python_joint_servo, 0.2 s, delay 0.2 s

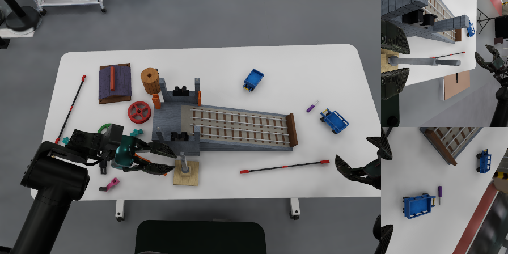R joints 12 -12 -36 -109 24 17 62, 419 -458 78, 76 18 -62, 45 -84 30, 95. L joints -1 32 -9 -115 3 20 -81, 342 75 140, -4 -88 -48, -100 4 1, 24. Camera 146 -4 860, 39 4 -92, 2 -100 -4
right.servo_j([0.205, -0.202, -0.632, -1.905, 0.425, 0.296, 1.080])
right.gripper.move(0.095)
left.servo_j([-0.023, 0.561, -0.153, -2.008, 0.048, 0.350, -1.407])
left.gripper.move(0.024)

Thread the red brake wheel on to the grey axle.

left.servo_j([0.117, 0.551, 0.062, -2.031, 0.164, 0.443, -1.370])
left.gripper.move(0.064)
